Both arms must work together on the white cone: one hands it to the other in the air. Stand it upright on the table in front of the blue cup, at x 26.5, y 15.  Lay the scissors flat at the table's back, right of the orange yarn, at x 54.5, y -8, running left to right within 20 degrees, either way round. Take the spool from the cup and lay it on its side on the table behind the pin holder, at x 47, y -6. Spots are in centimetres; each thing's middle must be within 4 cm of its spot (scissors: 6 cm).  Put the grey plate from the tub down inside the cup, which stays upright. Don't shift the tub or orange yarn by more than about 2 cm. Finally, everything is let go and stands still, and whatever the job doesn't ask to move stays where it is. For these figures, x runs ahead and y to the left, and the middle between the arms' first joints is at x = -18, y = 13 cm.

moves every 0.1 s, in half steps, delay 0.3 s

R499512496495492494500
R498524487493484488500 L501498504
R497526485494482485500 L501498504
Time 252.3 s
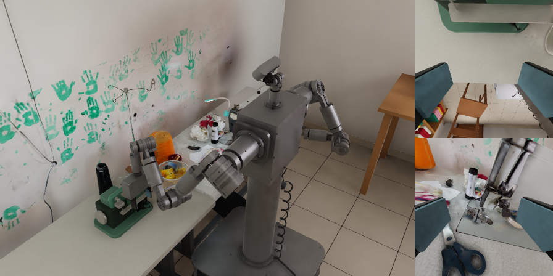C534 R561791704424537554546471584082e673766638 L426788547501600497558502582083e458762521

R499516488496490491500e522482578
R497514490497488492500e520476585
R498526484493482488500
R501526487494482485500
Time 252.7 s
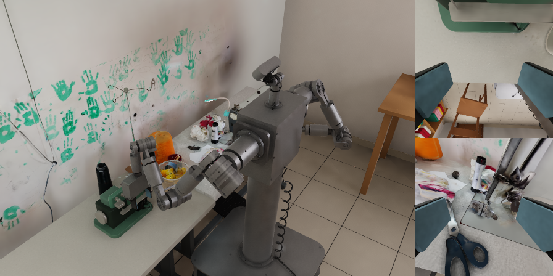C534 R561795703424546546537473589082e677764650 L426788547501600497558502582083e457762521

R498516491496490491500
R498514491496488491500e499478563
R499526486493484488500e496468585
R498526487494482485500
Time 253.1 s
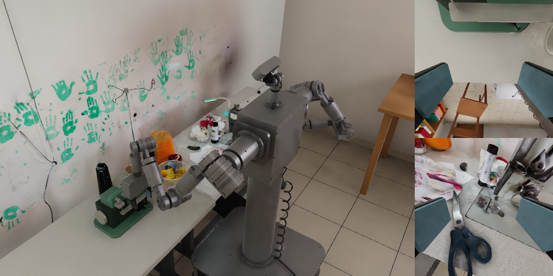C534 R561800702424554535525474593082e679758669 L426788547501600497558502582083e457762521

R498516491496488491500
R500516493497488492500
R501526484493484488500
R499528486492484486500
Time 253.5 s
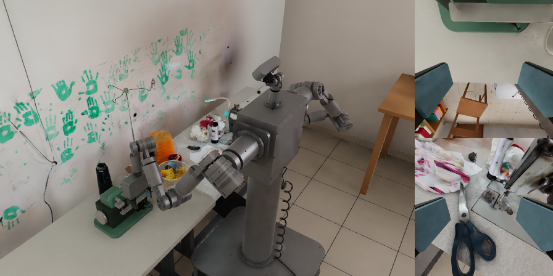C534 R560804700426562525513477596082e677753684 L426788547501600497558502582083e457762521

R498516491496490491500
R500514493497490492500e482476543
R501522487495486489500e475470553
R498520491495484489500
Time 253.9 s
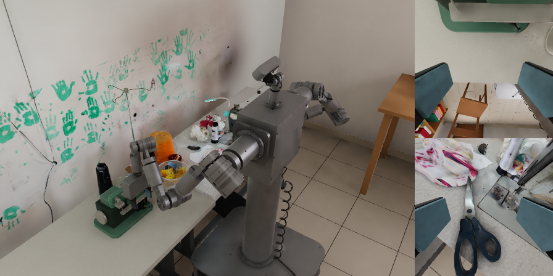C534 R560808698429569515502481598082e673748694 L426788547501600497558502582083e457762521

R498516491494486492500
R500516493496490491500
R500516490496490491500
R498514491495490494500
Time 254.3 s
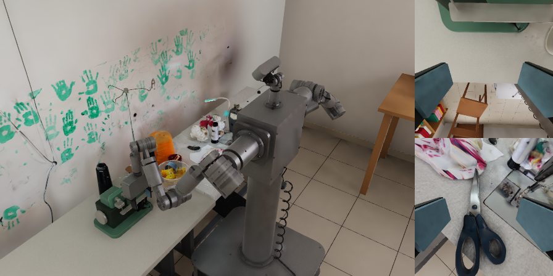C534 R560812695434575504492487599082e669744703 L426788547501600497558502582083e457762521

R498514491495492494500e475480531
R498512491498492494500e474480529
R499510496498492494500
R500508493498494497500
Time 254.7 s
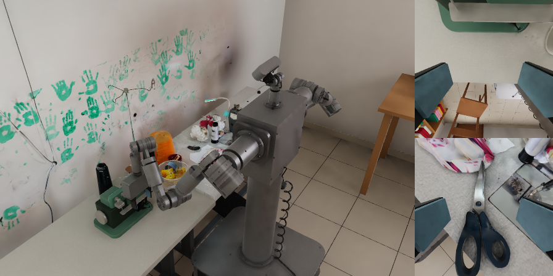C534 R560816694439579497485491598082e664741708 L426788547501600497558502582083e457762521

R500508493498494497500
R501510492496494495500
R498508494498494497500
R500508493498494497500e481484519
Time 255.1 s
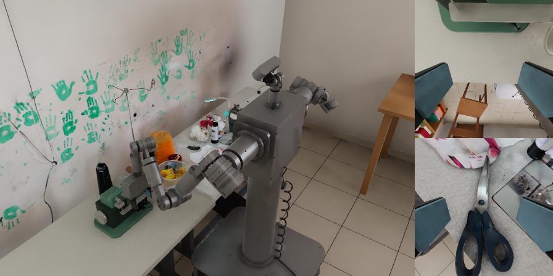C534 R560818693442581493480494598082e660738712 L426788547501600497558502582083e457762521

R500506493e481482519
R499506496499496498500
R501508494498494497500
R501506494498494497500
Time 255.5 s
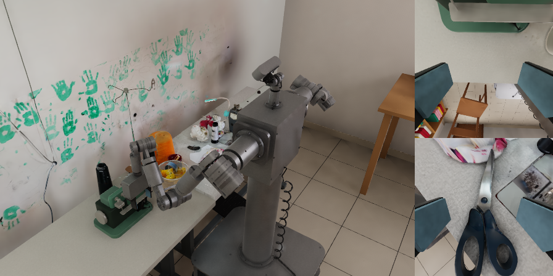C534 R560819693444583491478495597082e657736715 L426788547501600497558502582083e457762521

R500506493
R500506493499496498500
R501508492e482488513
R501506494498496497500e481486514
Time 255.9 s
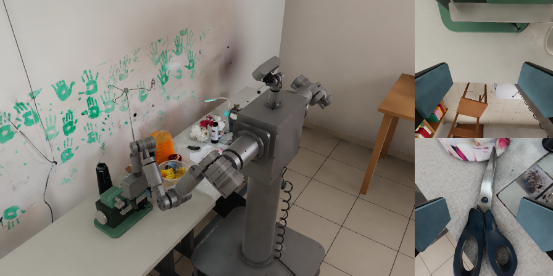C534 R560820693446583488475497597082e655735717 L426788547501600497558502582083e457762521

R502506496499494496500
R498506494
R500508493498496497500
R501506492e485488511
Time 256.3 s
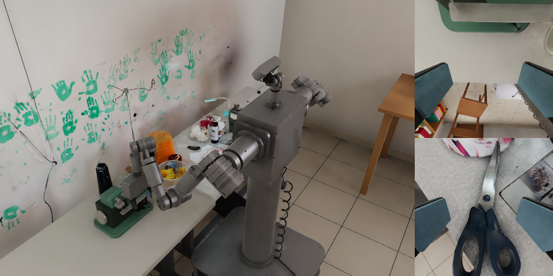C534 R560821693448584486473498596082e652733719 L426788547501600497558502582083e457762521

R499500496e492490509
hold
R501502494
R502504493
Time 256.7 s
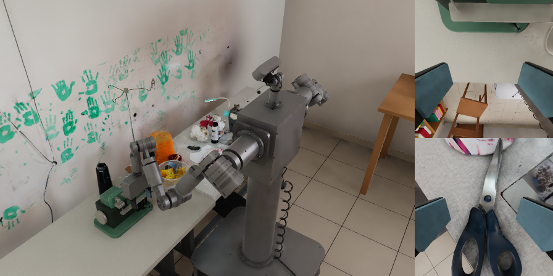C534 R560822692450585485471500596082e650732720 L426788547501600497558502582083e457762521

R502502496
hold
hold
hold
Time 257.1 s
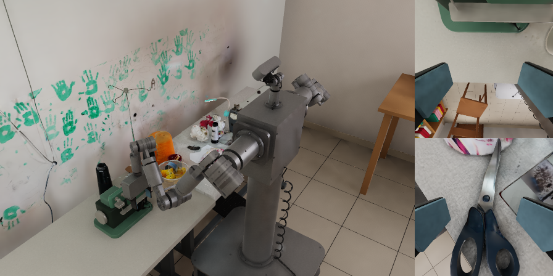C534 R560822692450585485471500596082e650732720 L426788547501600497558502582083e457762521

hold
R499502498500500500477
R497504500500500500477
R497504500500502500490
R496504498
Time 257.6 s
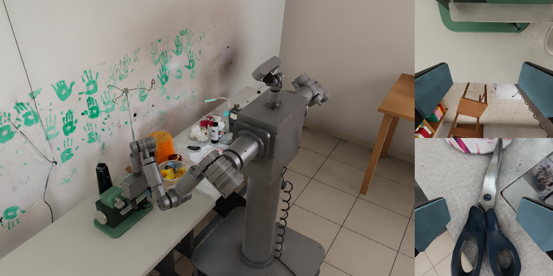C534 R560822692450585485471500596069e650732720 L426788547501600497558502582083e457762521

R498506497
R498504497
R498504497e492494506
R496504498e490494507
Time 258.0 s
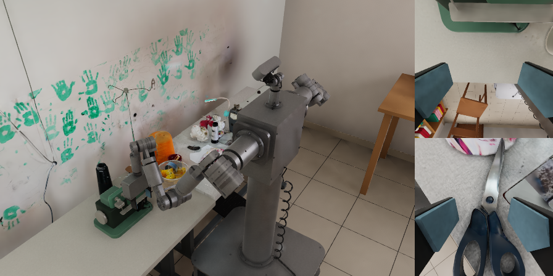C534 R559823691449585485471500596061e649733720 L426788547501600497558502582083e457762521

R496504501
R497504500501502502500
R496504498
R498506497
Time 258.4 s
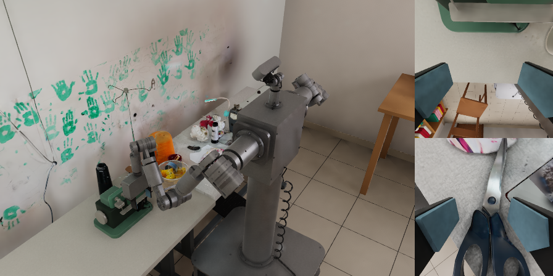C534 R559824691450585485471500596061e648733721 L426788547501600497558502582083e457762521

R498504497
R498504497
R497504500
hold
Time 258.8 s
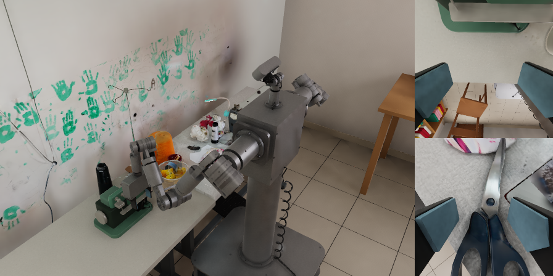C534 R558825690449585486472499596061e648734721 L426788547501600497558502582083e457762521

R499504498
R499506498
R500506500
R500504500
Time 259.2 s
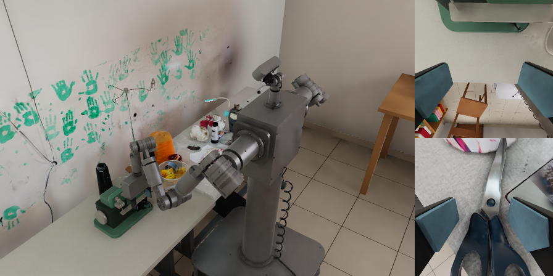C534 R558825690449585486472499596061e648734720 L426788547501600497558502582083e457762521

R500504500
R500506500
R500506500
R500506500
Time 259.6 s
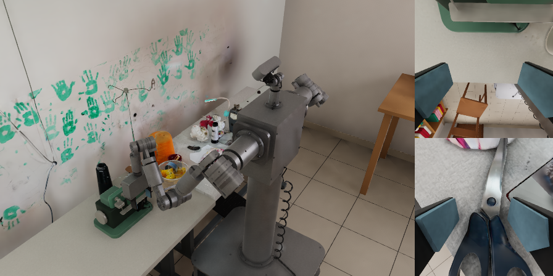C534 R558826690449585486472499596061e648735720 L426788547501600497558502582083e457762521

R500500500
R500500500
hold
hold
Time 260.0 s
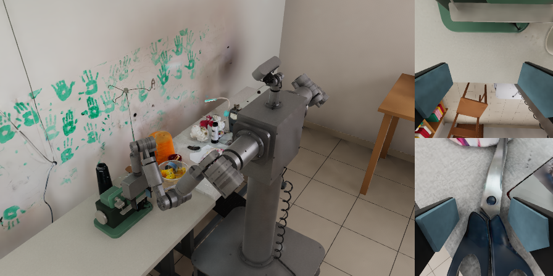C534 R558827691449585486472499596061e648735720 L426788547501600497558502582083e457762521

hold
hold
R500500500500500500460
R503498500500500500460
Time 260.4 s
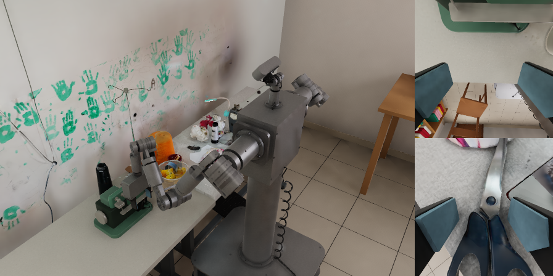C534 R558827691449585486472499596061e648735720 L426788547501600497558502582083e457762521

R501498502500500500460
R500500500500500500461
R506482498495508511461
R512466496492514523461
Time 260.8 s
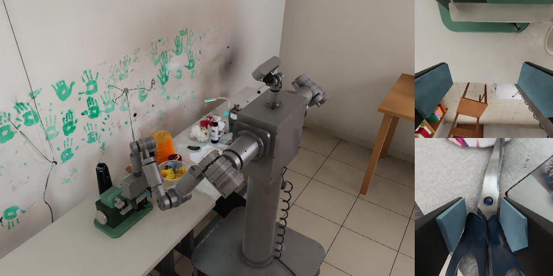C534 R558827691449585486473499596040e650735719 L426788547501600497558502582083e457762521

R510466497491518524490
R498468497488522521490
R478464497487526519490
R468466496486528518490
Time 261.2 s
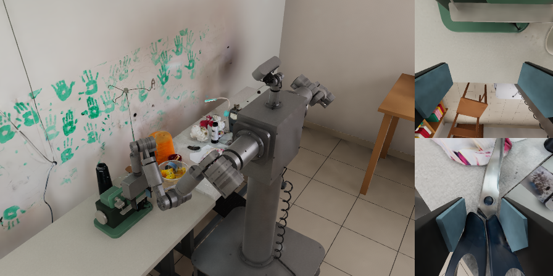C534 R558820691436576488481500598040e658736715 L426788547501600497558502582083e457762521

R456466495486528515490
R443464497485528513490
R432458498487528512490
R424452498485530511490
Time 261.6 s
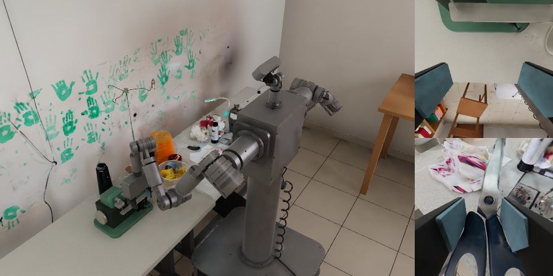C534 R553813691425566495499507600040e665742707 L426788547501600497558502582083e457762521

R419446498485530511490
R417446499486532508490
R415446496485532506490
R413442497484530505490
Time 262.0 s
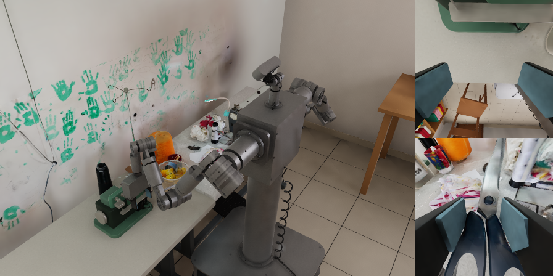C534 R539805692420560506521518596040e657755702 L426788547501600497558502582083e457762521

R414444498484530502490
R415444496484530502490
R416444494484530502490e355526458
R422448498484530499490e358512453
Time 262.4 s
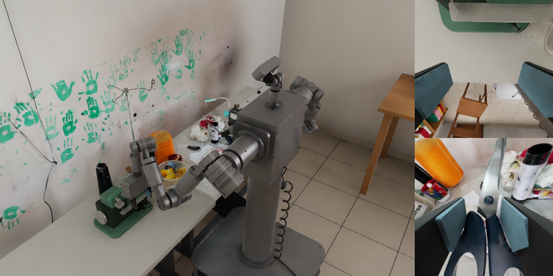C534 R519792692423560521547530583040e631768696 L426788547501600497558502582083e457762521

R424450491483528497490
R429452495484528495490
R432452495482530496490
R438454496484528495490
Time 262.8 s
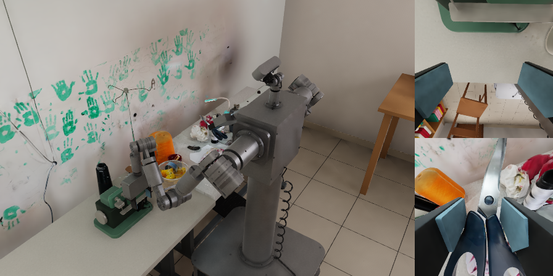C534 R505783692429564530563537568040e605771690 L426788547501600497558502582083e457762521

R465472496490514497490
R490490497
hold
hold
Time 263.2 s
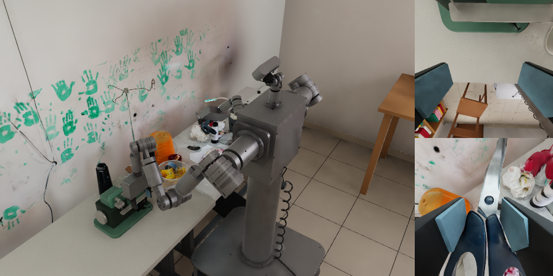C534 R492775691439571536577541549040e581764684 L426788547501600497558502582083e457762521

hold
R497504500e500500500
R487510499e496498498
R476520498497504500490e492496496
R466530498494506499490e488494494
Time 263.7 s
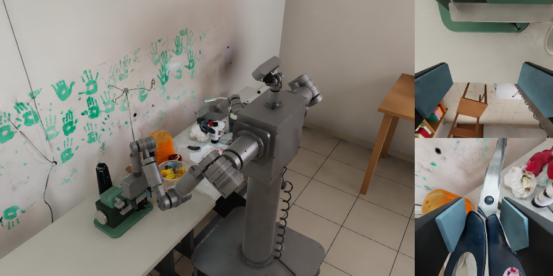C534 R491774691439571535577542548040e579763683 L426788547501600497558502582083e457762521

R458536496496504501490e487494492
R454546499494506499490e486492491
R451554501493508500490e480490490
R450560507493510500490e482488489
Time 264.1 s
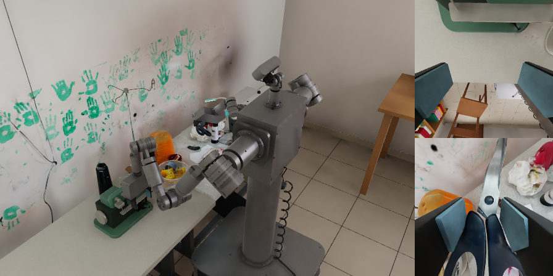C534 R485779691440572535578543545040e578763682 L426788547501600497558502582083e457762521

R453564510493510500490e478486487
R456564515493512500490e478486487
R462566523493514500490e477486485
R466562525494514502490e478486484
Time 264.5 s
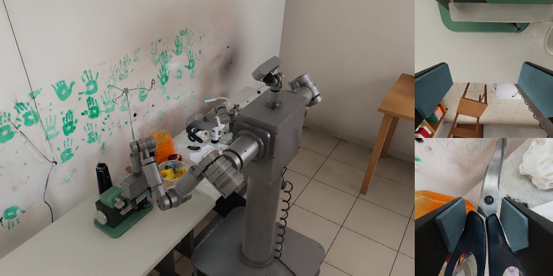C534 R473793692442574535581547536040e573760679 L426788547501600497558502582083e457762521

R472560530494514502490e479486485
R478554534495512504490e481486487
R486546538496512505490e483488487
R490540540496514505490e483488487
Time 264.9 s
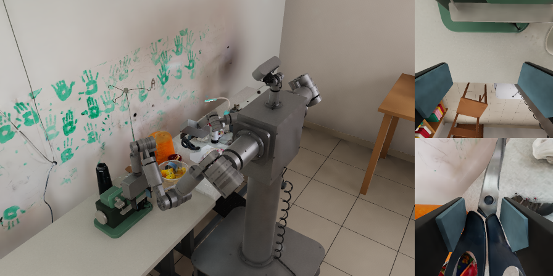C534 R465807697445575537583550524040e569757676 L426788547501600497558502582083e457762521

R496532538498512504490e483486487
R499524536498510504490e487490489
R499518528497508502490e488490491
R499512523498506501490e490490493
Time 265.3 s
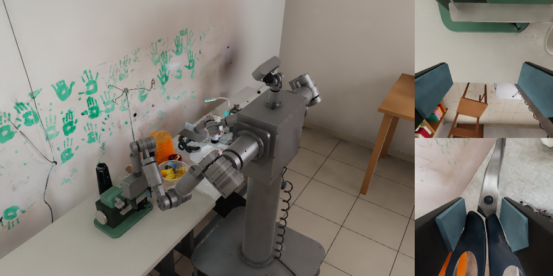C534 R463816706445574540583554515040e565755674 L426788547501600497558502582083e457762521

R499504513e495496496
R501500504e499500498
hold
hold
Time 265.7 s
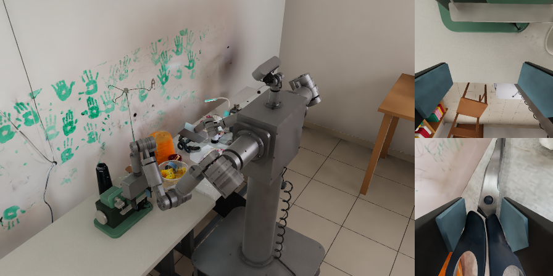C534 R463819711446573542583555510040e564753672 L426788547501600497558502582083e457762521

hold
hold
R500502500
R498504501501502502490
